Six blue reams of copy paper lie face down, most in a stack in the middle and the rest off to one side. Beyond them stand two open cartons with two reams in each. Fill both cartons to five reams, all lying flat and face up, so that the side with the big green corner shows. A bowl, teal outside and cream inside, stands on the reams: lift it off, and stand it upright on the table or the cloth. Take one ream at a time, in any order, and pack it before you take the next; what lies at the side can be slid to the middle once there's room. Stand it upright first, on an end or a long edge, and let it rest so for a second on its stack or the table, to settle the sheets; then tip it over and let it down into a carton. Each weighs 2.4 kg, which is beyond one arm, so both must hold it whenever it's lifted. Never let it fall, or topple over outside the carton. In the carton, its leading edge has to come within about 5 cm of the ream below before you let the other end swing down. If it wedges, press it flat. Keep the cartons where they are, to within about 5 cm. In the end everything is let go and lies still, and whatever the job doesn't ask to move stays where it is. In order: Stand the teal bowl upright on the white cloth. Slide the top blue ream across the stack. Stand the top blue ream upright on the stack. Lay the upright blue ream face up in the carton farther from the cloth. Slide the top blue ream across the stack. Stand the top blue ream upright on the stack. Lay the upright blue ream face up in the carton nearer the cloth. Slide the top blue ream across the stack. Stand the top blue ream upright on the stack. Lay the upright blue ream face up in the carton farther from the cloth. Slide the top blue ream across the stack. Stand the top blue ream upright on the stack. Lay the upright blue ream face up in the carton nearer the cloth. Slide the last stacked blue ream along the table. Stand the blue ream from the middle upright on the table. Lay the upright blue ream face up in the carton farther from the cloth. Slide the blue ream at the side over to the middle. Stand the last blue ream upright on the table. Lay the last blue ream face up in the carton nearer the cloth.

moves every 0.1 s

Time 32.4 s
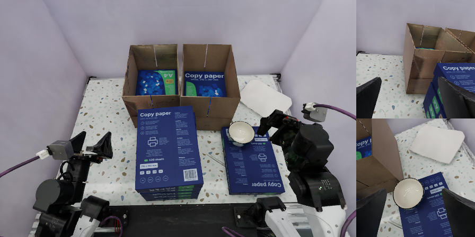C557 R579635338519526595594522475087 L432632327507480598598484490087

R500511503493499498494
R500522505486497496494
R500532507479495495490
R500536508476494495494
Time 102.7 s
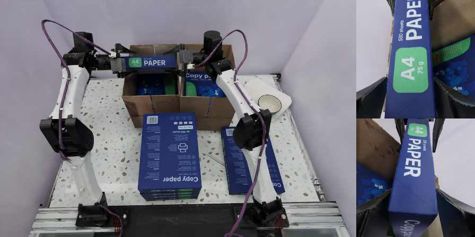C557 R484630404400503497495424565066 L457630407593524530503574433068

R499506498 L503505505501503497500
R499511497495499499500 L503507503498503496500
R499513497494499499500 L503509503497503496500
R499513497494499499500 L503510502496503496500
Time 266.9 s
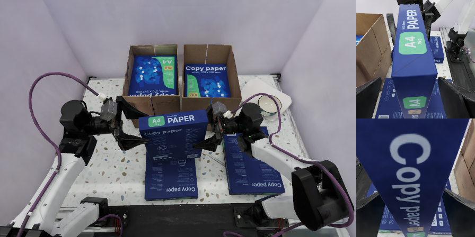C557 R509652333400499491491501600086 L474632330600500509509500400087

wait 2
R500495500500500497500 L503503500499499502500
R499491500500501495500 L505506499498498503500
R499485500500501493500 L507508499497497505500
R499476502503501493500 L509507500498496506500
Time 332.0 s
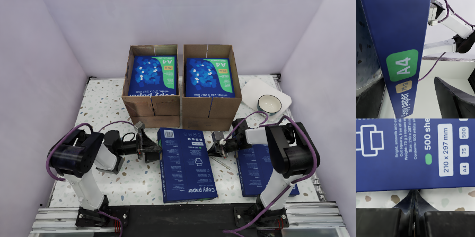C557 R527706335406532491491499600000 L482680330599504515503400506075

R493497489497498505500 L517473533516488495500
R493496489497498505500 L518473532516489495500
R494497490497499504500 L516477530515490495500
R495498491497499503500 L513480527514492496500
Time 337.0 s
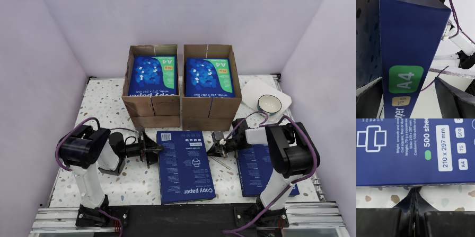C557 R527706335406532491491499600000 L482690333597511522507402519076

R488488498502496507500 L511475517520498498500
R488489498502496507500 L514475518522499498500
R489489498502497507500 L516477519523498499500
R488489498502497507500 L518480520522497500500
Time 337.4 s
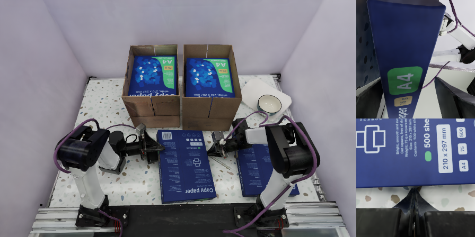C557 R527706335406532491491499600000 L483687332598508519506401511076

R488489498502497507500 L518483521521496501500
R490490498502497506500 L514492519516495502460
R492492499502498505500 L511501518511495502460
R492492499501498505500 L508504518507494502460
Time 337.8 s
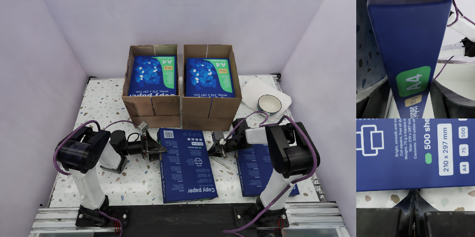C557 R527706335406532491491499600000 L485685331599507516506400502058

R493494499501498504500 L506508518505493502460
R494495499501498504500 L505511517504493503460
R495496499501499503500 L504514516503493503460
R496496499 L504516514502494503490
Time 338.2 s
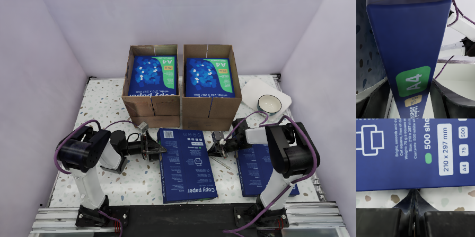C557 R527706335406532491491499600000 L485686331599506516506400502057

R496497499 L504516514502494504490
R498498500500500501500 L503516512500494504490
R500500500 L503517510498494504490
R501501500500500500500 L502518508496495504490
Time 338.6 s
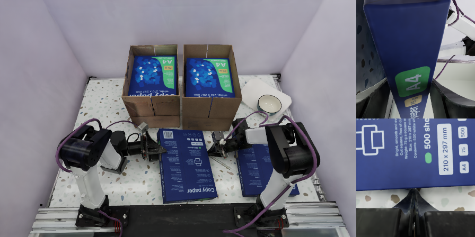C557 R527706335406532491491499600000 L485686331599506516506400501057

L502518509497495504490
L503517509496495504490
L503516508496495504490
L503516508496495504490
L503516509496495504490
L503516509496495504490
L503516508496495504490
L503516508496495504490
L503516509496495504490
L503516508496495504490
L503516508496495504490
L503515508496495504490
L503516509496495504490
R504491501496507502514 L501512503503496504490
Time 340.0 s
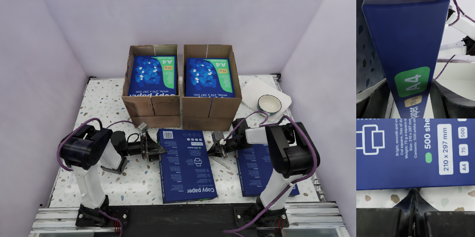C557 R527706335406532491490499600000 L485687331599506516506400501057

R508482502491513503509 L499508498511497504490
R512474501487519505516 L497504493518498504490
R515466503486523508507 L496499489523499503490
R515458505487524512515 L495494486530500502490
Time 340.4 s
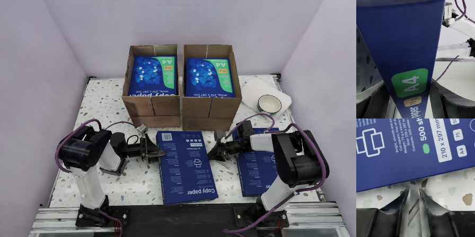C557 R530704333406534502506512599018 L484688329598508515508400497055

R514452507489523516510 L495488486535502500490
R512450506491520518516 L495484487541502499490
R511449503491518519510 L495479488546503497490
R510448500492515521516 L494475489551504496490
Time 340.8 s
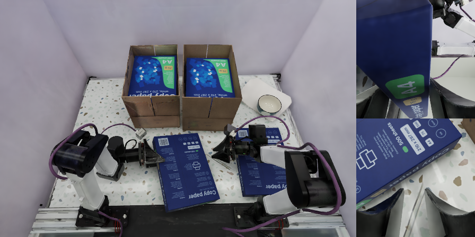C557 R534695334407528522529524593036 L483689323598510515512401491054

R509447498494513522509 L495470491556505494490
R509446496495511522516 L496470496554505494490
R509446493495509522510 L498471500551504493490
R508445492494506522517 L499474504546503493490
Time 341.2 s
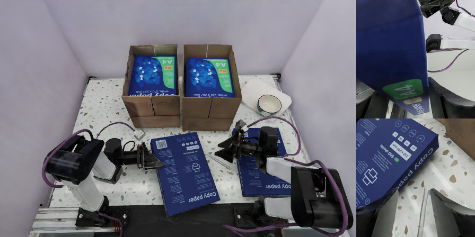C557 R537685335409517537541538583054 L482687319599509513512403480054

R506447490492504523511 L499477507542502494490
R501456488488500522516 L499477507542502494490
R497463486485497521509 L499477507542502494490
R492473486483493519512 L499477507541501494490
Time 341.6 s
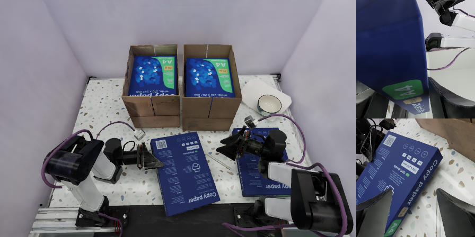C557 R538676336410506543538557572071 L482687319599508511511404476054

R489482486481491517506 L500478508539501494490
R487489486481489514509 L500479508536500494490
R486491486484489511506 L501481510533499494490
R486489486488489509500 L501481511531498494490
